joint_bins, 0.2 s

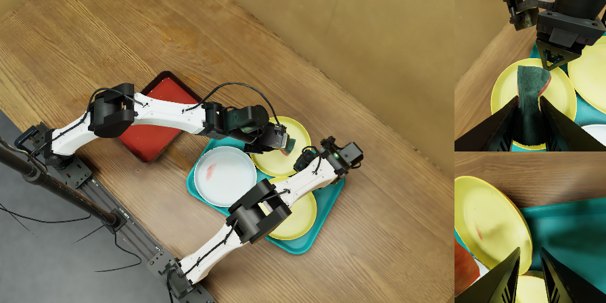R joints -11 139 112 -63 -24 -15, 477 -269 33, 10 40 -91, 13 -91 -38, 28. L joints -42 136 104 -13 2 18, 461 -170 89, 51 -51 -69, -82 -53 -21, 33. Camera 67 -370 1301, 22 22 -95, 70 -71 0

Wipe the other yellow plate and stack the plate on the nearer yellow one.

128 128 128 128 128 128 0 130 128 130 126 129 133 0
